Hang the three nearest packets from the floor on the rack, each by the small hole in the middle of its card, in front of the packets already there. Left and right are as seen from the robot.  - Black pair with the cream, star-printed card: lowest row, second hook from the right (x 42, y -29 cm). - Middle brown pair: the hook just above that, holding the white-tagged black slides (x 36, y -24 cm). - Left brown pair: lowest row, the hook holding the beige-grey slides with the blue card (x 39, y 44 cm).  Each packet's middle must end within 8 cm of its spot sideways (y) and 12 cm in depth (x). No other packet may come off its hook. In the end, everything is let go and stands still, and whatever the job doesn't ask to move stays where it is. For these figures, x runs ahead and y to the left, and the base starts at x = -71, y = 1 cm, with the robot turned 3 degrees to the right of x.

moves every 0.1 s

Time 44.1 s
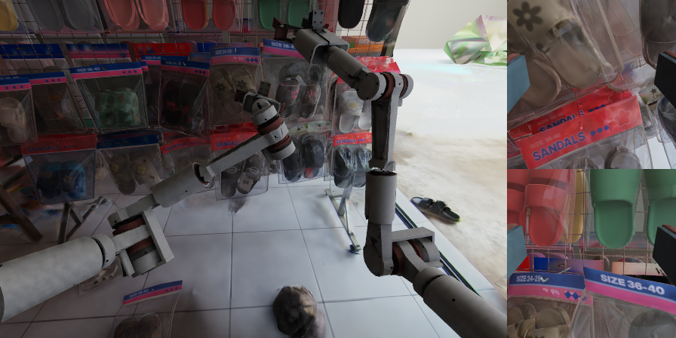C534 R521497419464470588593500537077e568602318 L503549421499520598596527495077e435585326 E500534

B503518521
B503518521
B503518521
B504518521
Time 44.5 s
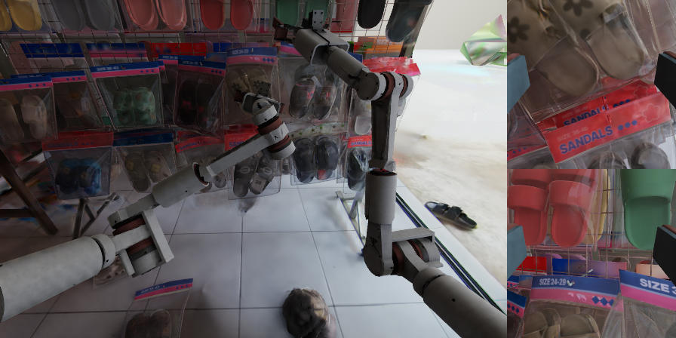C533 R521496421465470589593500537077e568602320 L503549424500520598596527495077e435584329 E500534

B504519520
B504519521
B503519521
B503518521
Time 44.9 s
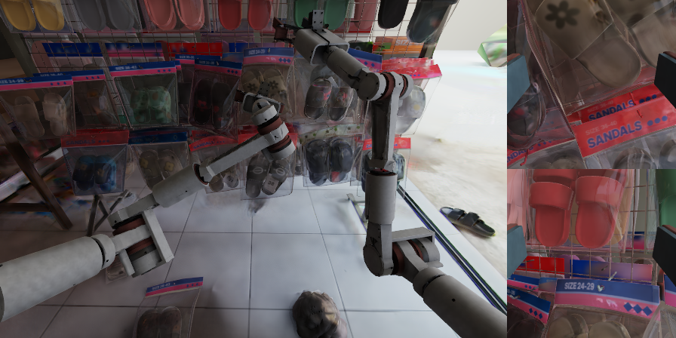C534 R522499422464470588593500538077e570604322 L504551425499520598596527495077e437586329 E500534

B503518521
B503518521
B503518521
B503518521
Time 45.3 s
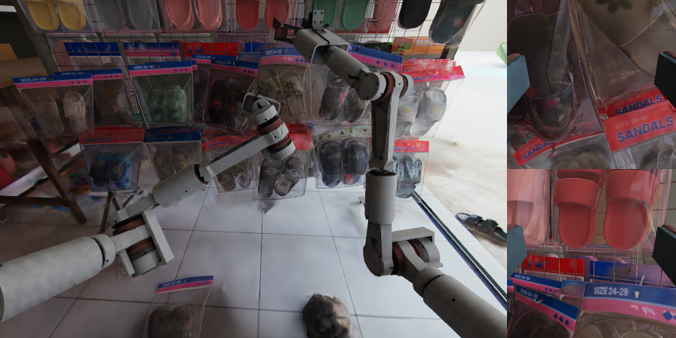C534 R521500420464470588593500538077e569606319 L503553423499520598596527495077e435588327 E500534

B504518521
B504518521
B504518521
B503518521
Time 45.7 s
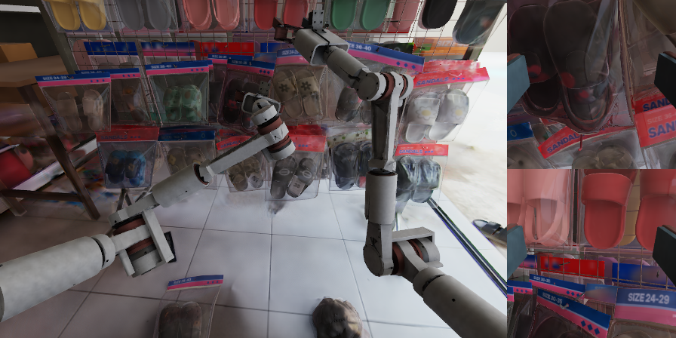C534 R521499421464470588593500537077e568605320 L503552424499520598596527495077e435587329 E500534

B503518520
B503518521
B503518521
B503518521
